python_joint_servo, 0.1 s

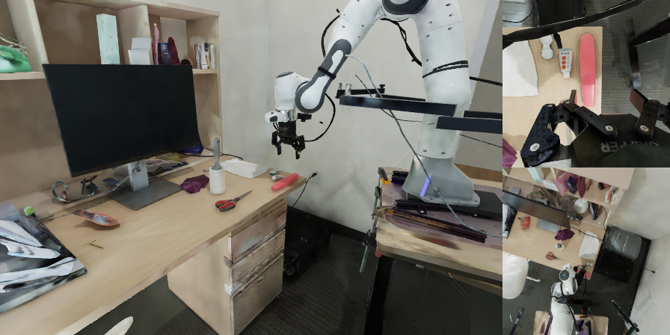R joints -9 18 8 -132 -19 146 -59, 513 -20 141, -4 -14 -99, -97 24 1, 88. Camera 172 1062 521, 40 -84 -36, -90 -43 0
arm.servo_j([-0.155, 0.306, 0.147, -2.298, -0.340, 2.544, -1.035])
arm.gripper.move(0.088)

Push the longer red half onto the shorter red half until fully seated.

arm.servo_j([-0.144, 0.276, 0.135, -2.315, -0.367, 2.529, -1.016])
